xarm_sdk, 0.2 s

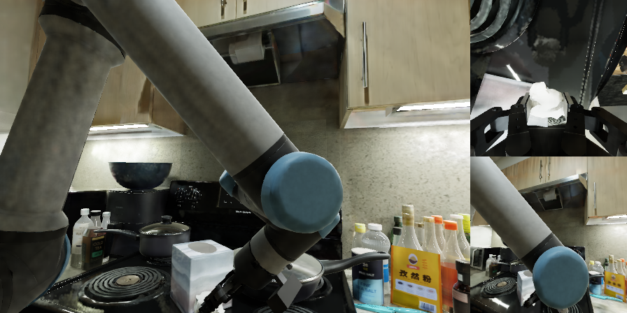R 336 -198 57, 24 66 -71, -94 33 0, 39. Camera -132 -323 303, 98 19 10, 18 -98 3
arm.set_servo_cartesian([336.0, -198.5, 57.1, -179.6, 44.9, -109.0])
arm.set_gripper_position(389)

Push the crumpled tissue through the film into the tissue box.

arm.set_servo_cartesian([335.6, -198.8, 94.1, -174.7, 36.9, -97.9])
arm.set_gripper_position(0)
